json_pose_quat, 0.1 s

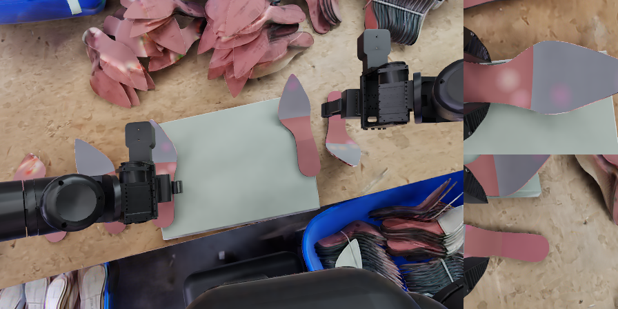R 404 -302 117, 30 -6 -95, -20 -98 0, 63. L 325 147 63, 20 -3 -98, -13 -99 0, 48. Camera 165 17 760, 29 -6 -96, -21 -98 0
{"right": {"position": [0.404, -0.302, 0.117], "rotation": [0.017, 0.982, -0.099, 0.157], "gripper": 0.063}, "left": {"position": [0.325, 0.147, 0.063], "rotation": [0.007, 0.993, -0.064, 0.101], "gripper": 0.048}}

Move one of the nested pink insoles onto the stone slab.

{"right": {"position": [0.407, -0.316, 0.119], "rotation": [0.015, 0.981, -0.116, 0.155], "gripper": 0.064}, "left": {"rotation": [0.006, 0.993, -0.064, 0.101], "gripper": 0.028}}
